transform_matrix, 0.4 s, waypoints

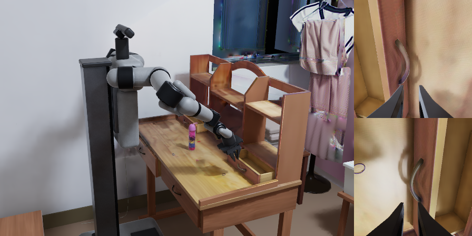R 395 -337 87, 38 1 -92, 92 0 38, 15. L 401 311 85, 37 -1 -93, -93 2 -37, 15. Camera -432 -1626 831, 36 87 -34, 92 -39 0
right matrix: 0.001 0.924 0.383 0.395 1.000 -0.005 0.008 -0.337 0.009 0.383 -0.924 0.087; gripper: 0.015
left matrix: -0.021 -0.929 0.369 0.401 -1.000 0.020 -0.006 0.311 -0.002 -0.369 -0.929 0.085; gripper: 0.015

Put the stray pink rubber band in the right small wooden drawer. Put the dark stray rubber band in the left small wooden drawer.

right matrix: 0.002 0.925 0.380 0.392 1.000 -0.004 0.004 -0.339 0.005 0.380 -0.925 0.091; gripper: 0.016
left matrix: -0.022 -0.927 0.375 0.400 -1.000 0.022 -0.004 0.311 -0.004 -0.375 -0.927 0.093; gripper: 0.016
